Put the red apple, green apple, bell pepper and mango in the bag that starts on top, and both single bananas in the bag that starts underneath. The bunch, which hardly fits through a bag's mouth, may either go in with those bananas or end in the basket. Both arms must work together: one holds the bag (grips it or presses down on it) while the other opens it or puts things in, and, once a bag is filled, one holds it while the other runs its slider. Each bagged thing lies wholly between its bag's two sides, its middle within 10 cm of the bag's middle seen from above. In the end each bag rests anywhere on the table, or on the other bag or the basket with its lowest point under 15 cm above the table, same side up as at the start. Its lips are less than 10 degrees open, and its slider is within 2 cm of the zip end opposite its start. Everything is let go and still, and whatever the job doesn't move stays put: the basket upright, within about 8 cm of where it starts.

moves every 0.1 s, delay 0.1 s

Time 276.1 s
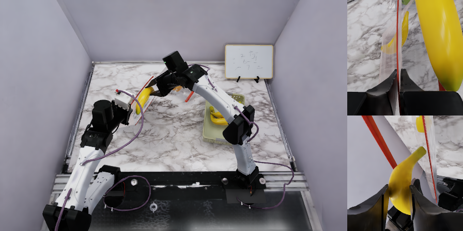C561 R477675379437571531546567441031 L455685361538540584588512455002

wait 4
R497504496497495502490
R495508492493490503490
R493514494492489504490
R494520498490490503490
R498527504492494502490
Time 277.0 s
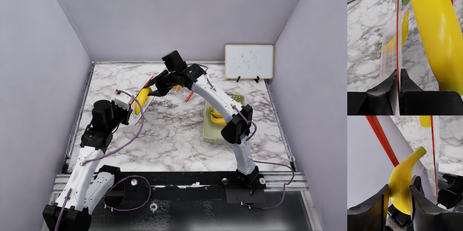C561 R474677378432570524548566442031 L455685361538540584588512455002

R497527509496496504490
R501528506497497503490
R503530503497498502490
R505525500498498501490
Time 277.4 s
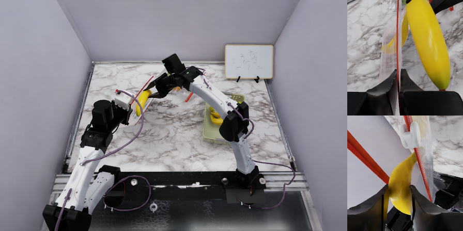C561 R474688381431570520548564441031 L455685361538540583588512454002

R505513499
R507507498
R508504497 L500498501
R509504496 L500498502
